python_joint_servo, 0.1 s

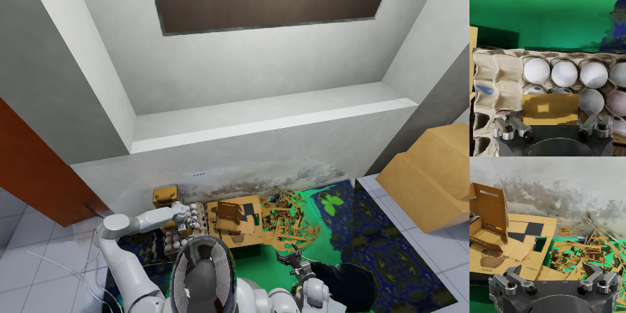R joints -110 77 74 137 15 -35 -42, 307 -338 394, 80 20 -57, 27 -96 3, 97. L joints 143 48 -76 -89 16 -21 48, 469 258 234, 3 3 -100, -29 96 2, 85. Camera -56 -60 1543, 68 -1 -74, -3 -100 0
right.servo_j([-1.914, 1.350, 1.289, 2.391, 0.265, -0.610, -0.732])
right.gripper.move(0.097)
left.servo_j([2.502, 0.832, -1.323, -1.546, 0.273, -0.359, 0.831])
left.gripper.move(0.085)

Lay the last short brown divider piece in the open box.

left.servo_j([2.502, 0.831, -1.323, -1.548, 0.274, -0.356, 0.830])
left.gripper.move(0.077)
